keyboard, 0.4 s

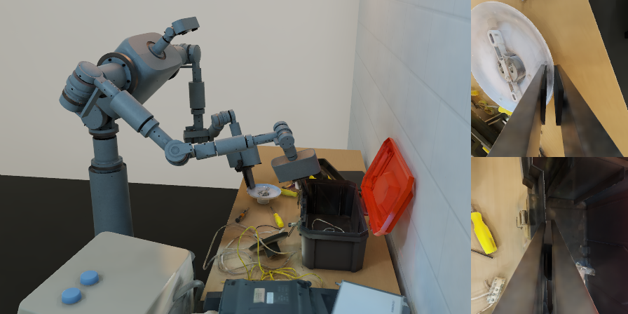R 262 739 1652, 36 88 30, 93 -33 -15, 0. L 65 821 1897, 26 94 -20, -73 33 59, 7. Camera 878, 0 34 94, 100 0 0

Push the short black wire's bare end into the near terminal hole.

R> a11 s1 e1 L> x7
